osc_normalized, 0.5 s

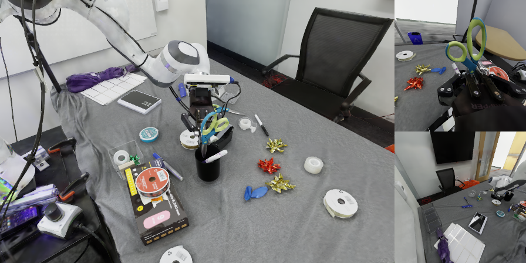R 545 -313 157, -46 -78 -43, -88 44 15, 21. Camera 272 -725 628, 39 64 -66, 82 -56 -6

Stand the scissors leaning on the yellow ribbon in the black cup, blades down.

[0.003, 0.019, -0.097, 0.004, 0.004, 0.004, 0.99]
